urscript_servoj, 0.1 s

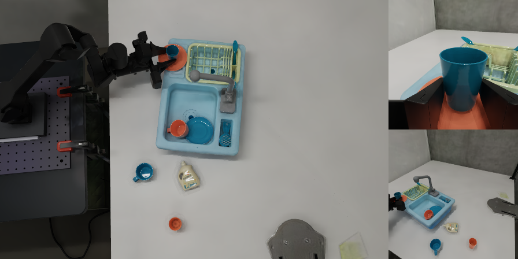R joints 23 146 50 88 9 2, 477 172 129, 96 24 -15, 24 -97 0, 33. Camera 519 -348 1207, 1 24 -97, 100 -8 -1
servoj([0.3975, 2.5561, 0.8669, 1.5326, 0.1527, 0.0273])
rq_move(156)

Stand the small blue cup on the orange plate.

servoj([0.3956, 2.5692, 0.8709, 1.5409, 0.1508, 0.0277])
rq_move(102)
